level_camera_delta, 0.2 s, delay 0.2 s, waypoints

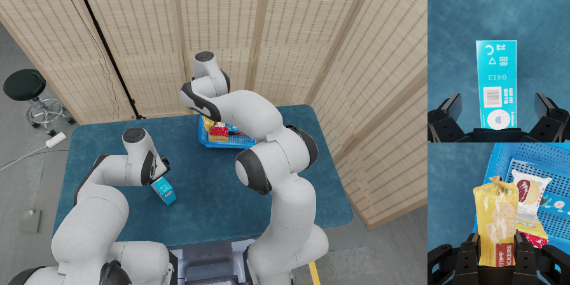R -36 931 720, 0 100 2, 97 0 23, 32. L -249 975 411, 0 100 0, -75 0 -66, 81. Camera 1181, 0 86 51, 100 0 0

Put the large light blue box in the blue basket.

R555487523498457499468 L499497502500500500499
